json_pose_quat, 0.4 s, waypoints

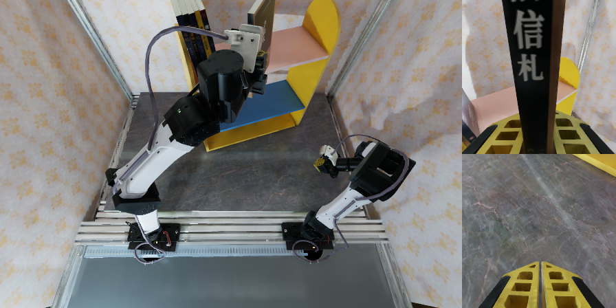R 274 -386 52, 33 66 -68, 89 -46 -1, 0. L 315 -59 562, 92 -39 1, -39 -92 7, 12. Camera -112 1 854, 48 0 -87, -1 -100 0
{"right": {"position": [0.274, -0.386, 0.052], "rotation": [0.214, -0.782, -0.476, -0.341], "gripper": 0.000}, "left": {"position": [0.315, -0.059, 0.562], "rotation": [0.167, 0.693, -0.115, 0.692], "gripper": 0.012}}

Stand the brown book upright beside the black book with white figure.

{"right": {"rotation": [0.215, -0.782, -0.475, -0.341]}, "left": {"position": [0.360, -0.017, 0.549], "rotation": [0.027, 0.689, 0.034, 0.724], "gripper": 0.000}}
